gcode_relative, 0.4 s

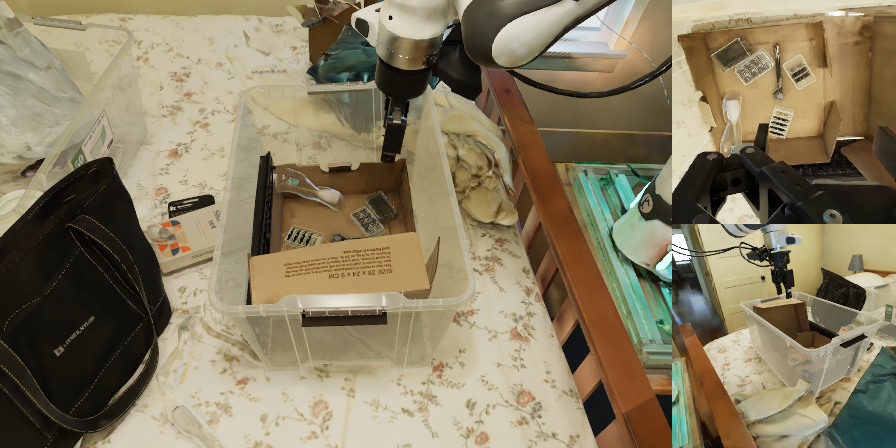R 536 8 337, 7 -6 -100, 8 99 -5, 79. Camera 601 669 908, 2 -65 -76, -100 -3 0

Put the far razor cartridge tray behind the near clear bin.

G91 G1 X64.9 Y-29.3 Z-60.2 A1.6 B-4.5 C-7.3 S71.8
